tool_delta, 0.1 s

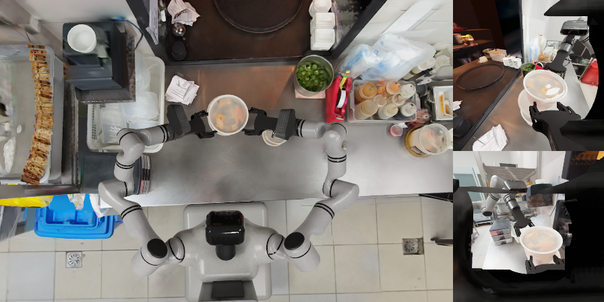R 80 1281 234, -83 51 21, 25 0 97, 62. L -49 1278 224, 73 63 28, 36 -1 -93, 62. Camera 1537, 1 100 10, 100 -1 0

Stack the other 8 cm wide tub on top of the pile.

R508515513501502498500 L502484504501502500500
